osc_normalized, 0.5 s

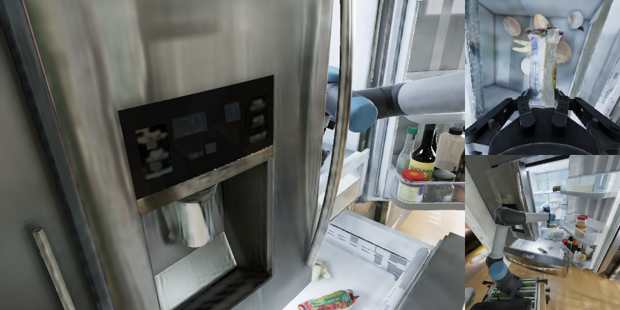R 753 -160 173, 24 4 -97, -95 -19 -25, 55. Camera 276 540 617, 66 -61 -43, -69 -72 -5

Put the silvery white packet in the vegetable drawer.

[0.016, 0.045, -0.063, -0.022, 0.043, 0.567, 0.64]
